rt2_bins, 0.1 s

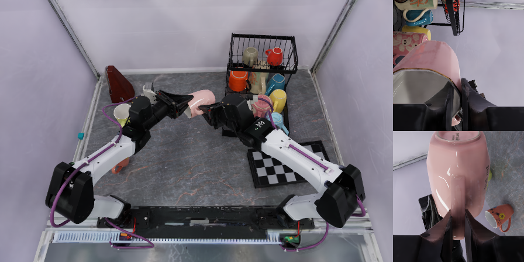R 323 -8 277, 76 45 -47, -46 -15 -88, 14. L 362 43 288, 75 -66 -9, 7 -6 100, 9. Camera -154 -20 965, 49 5 -87, 1 -100 -5

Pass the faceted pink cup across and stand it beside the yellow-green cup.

0 127 127 127 127 129 128 111 128 128 129 127 128 128 255
